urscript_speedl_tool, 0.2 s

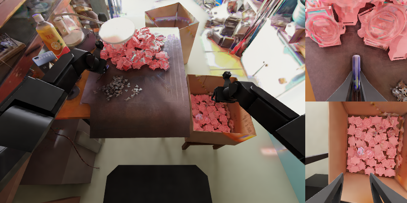R 327 592 363, -12 94 31, 99 13 1, 44. L -252 520 497, 17 87 46, 94 0 -33, 11. Base. Camera 921, 0 86 50, 100 0 0

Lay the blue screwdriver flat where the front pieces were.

speedl(in_tool([0.000, 0.000, 0.000, 0.00, 0.00, 0.00]), a=5) # right
rq_move(141) # right
speedl(in_tool([0.001, 0.014, 0.006, -0.02, 0.00, 0.01]), a=5) # left
rq_move(255) # left
set_base([0.000, 0.000, 0.00])
